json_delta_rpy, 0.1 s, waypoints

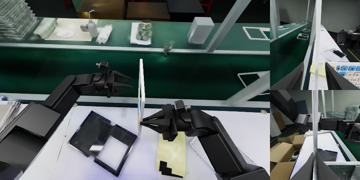R 324 -7 270, 0 100 1, 98 0 -18, 5. L 490 42 240, 1 -100 0, -98 -1 19, 40. Base. Camera 220 23 651, 50 -1 -86, 0 -100 1

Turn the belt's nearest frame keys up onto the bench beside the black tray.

{"right": {"position": {"x": 1.0, "y": -0.4, "z": -0.3}, "rotation": {"roll": 0.2, "pitch": 0.4, "yaw": -0.4}, "grip": 0.00}, "left": {"position": {"x": 2.2, "y": -8.9, "z": -0.6}, "rotation": {"roll": -0.4, "pitch": -0.9, "yaw": -0.6}, "grip": 0.28}, "base": {"forward": -0.2, "left": 0.0, "turn_left": 0.0}}
